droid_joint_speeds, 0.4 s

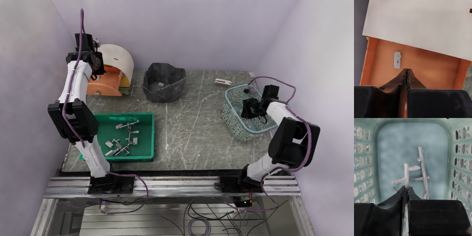R joints -17 93 60 -28 -22 -31, 356 -369 84, 53 22 -82, 33 -94 -4, 6. L joints 8 113 113 -44 -6 2, 510 394 234, 68 19 -70, 19 -98 -9, 4. Camera -125 37 852, 51 -4 -86, -1 -100 4

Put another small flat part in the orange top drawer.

[0.00, 0.02, -0.02, 0.02, 0.00, 0.01, 1.00, 0.00, -0.01, -0.04, 0.03, -0.01, 0.00, 1.00]
